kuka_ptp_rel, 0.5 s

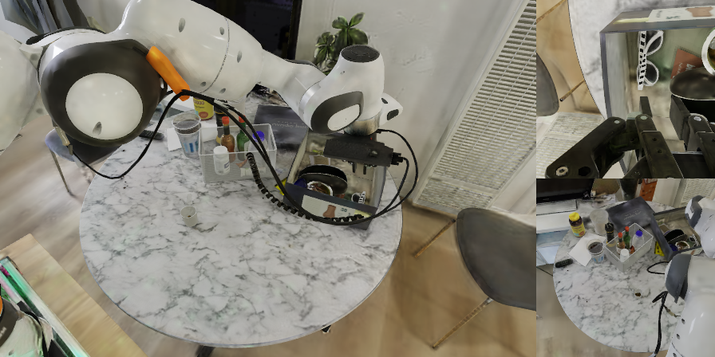R joints -17 52 -9 -68 11 139 -40, 767 -334 197, 27 -13 -95, -17 97 -18, 24. Camera 131 -473 735, 59 41 -70, 59 -81 3

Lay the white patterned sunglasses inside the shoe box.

PTP_REL {A1 0.16, A2 0.43, A3 -0.31, A4 0.55, A5 0.31, A6 -0.32, A7 -0.34}
GRIP(24.2)
